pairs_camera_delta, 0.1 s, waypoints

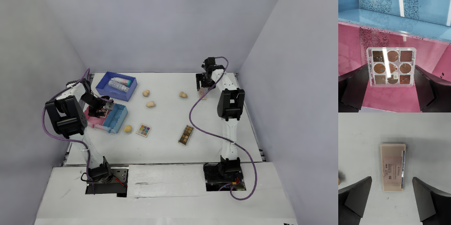R 242 -168 1043, -5 10 99, 100 -6 5, 72. L -429 -8 938, 29 46 84, -11 89 -45, 72. Camera 855, 2 -52 -86

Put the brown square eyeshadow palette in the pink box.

R: position x=+1 y=+3 z=+2 rotation rx=-0.2 ry=+0.1 rz=+0.1 | L: position x=+2 y=+25 z=+14 rotation rx=-4.4 ry=+1.1 rz=-0.8 grip=+12
